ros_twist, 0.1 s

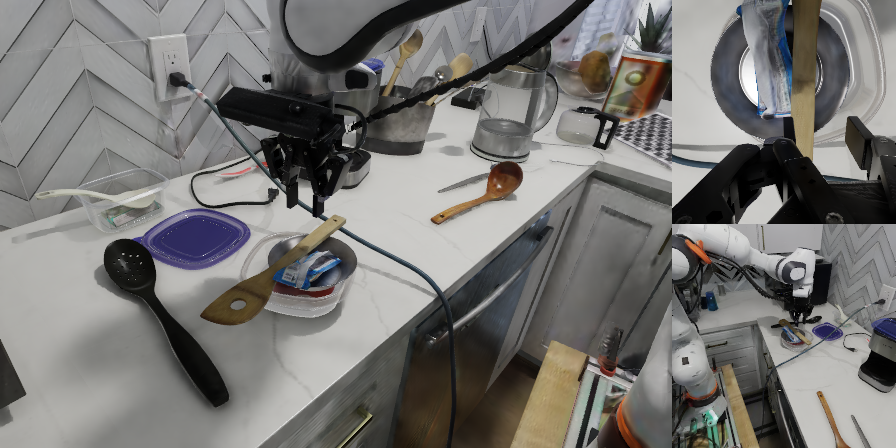R 513 64 144, -2 0 -100, 100 8 -2, 41. Camera 159 509 468, 47 -70 -53, -81 -58 6

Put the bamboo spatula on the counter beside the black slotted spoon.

twist: {linear: {x: 0.000, y: 0.000, z: 0.000}, angular: {x: 0.00, y: 0.00, z: 0.00}}
gripper: {position: 0.042}
